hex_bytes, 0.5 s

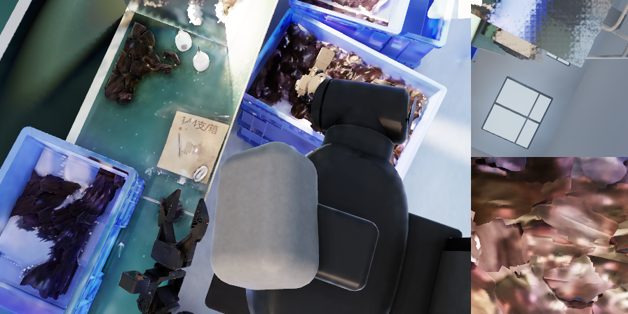R 272 1359 561, 16 94 30, 88 0 -47, 46. L -104 882 109, 29 -25 92, 83 -42 -37, 63. Camera 1084, 0 98 22, 100 0 0

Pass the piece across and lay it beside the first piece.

87A7F64348E36CF7879F7800800800800800800549
